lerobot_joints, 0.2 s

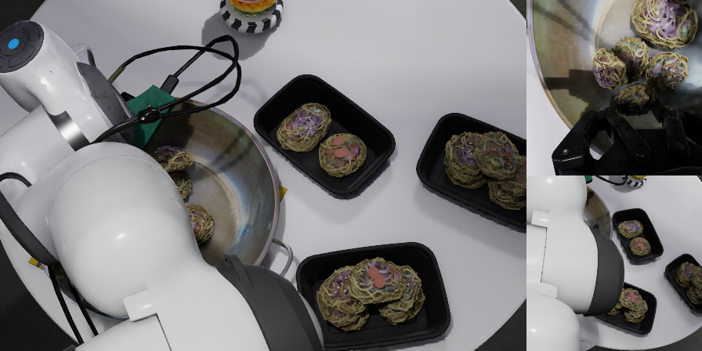R joints -8 56 0 -73 -18 129 -21, 737 -154 51, -1 -24 -97, -42 88 -22, 56. Camera 141 -13 1105, 40 -25 -88, -53 -85 0
{"j1.pos": -8.3, "j2.pos": 55.6, "j3.pos": 0.2, "j4.pos": -73.4, "j5.pos": -17.6, "j6.pos": 129.2, "j7.pos": -21.1, "grip.pos": 64}

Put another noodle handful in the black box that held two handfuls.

{"j1.pos": -9.3, "j2.pos": 51.5, "j3.pos": 1.2, "j4.pos": -75.6, "j5.pos": -15.7, "j6.pos": 128.1, "j7.pos": -21.8, "grip.pos": 18}
